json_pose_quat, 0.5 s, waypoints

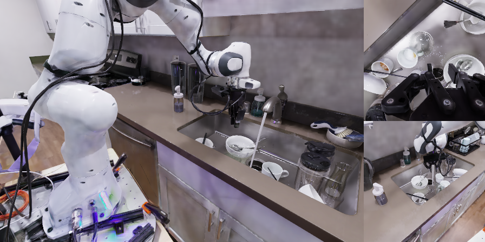R 603 -60 78, -7 -12 -99, 47 87 -14, 36. Camera -22 -492 468, 53 71 -46, 80 -60 -1
{"arm": {"position": [0.603, -0.060, 0.078], "rotation": [0.018, -0.247, -0.966, 0.069], "gripper": 0.036}}

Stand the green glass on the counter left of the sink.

{"arm": {"position": [0.575, -0.065, 0.011], "rotation": [0.018, -0.260, -0.963, 0.067]}}
